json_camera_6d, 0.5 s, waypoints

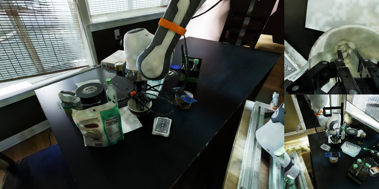R -9 64 665, 4 81 58, -62 -43 65, 23. Camera 480, -4 -81 -59
{"arm": {"position": [-0.009, 0.064, 0.665], "rotation": [-0.782, 0.389, -0.486, -0.621, -0.432, 0.654], "gripper": 0.023}}

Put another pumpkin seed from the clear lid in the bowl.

{"arm": {"position": [-0.008, 0.030, 0.640], "rotation": [-0.782, 0.386, -0.489, -0.622, -0.440, 0.648], "gripper": 0.024}}
